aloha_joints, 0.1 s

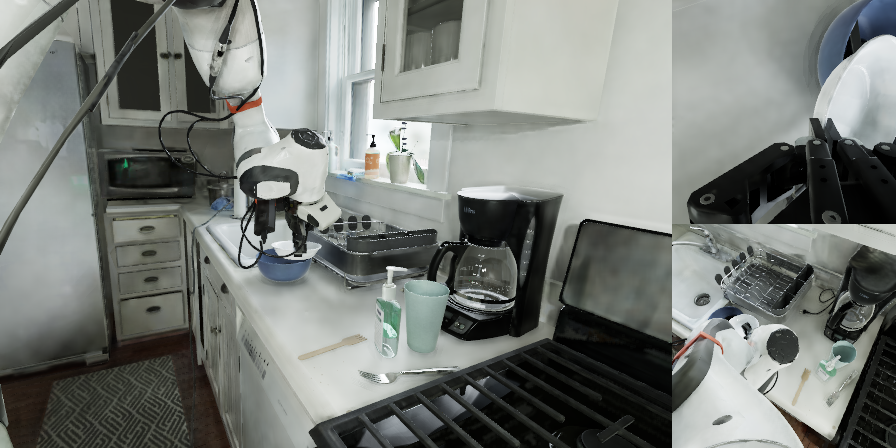R joints -26 28 31 -120 43 169 11, 678 64 132, 44 37 -82, 65 50 57, 5. Camera -69 -463 408, 85 48 -22, 50 -87 4
[-0.452, 0.491, 0.547, -2.095, 0.752, 2.947, 0.184, 0.06]

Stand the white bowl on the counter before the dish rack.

[-0.639, 0.441, 0.669, -2.201, 0.886, 2.957, -0.018, 0.00]
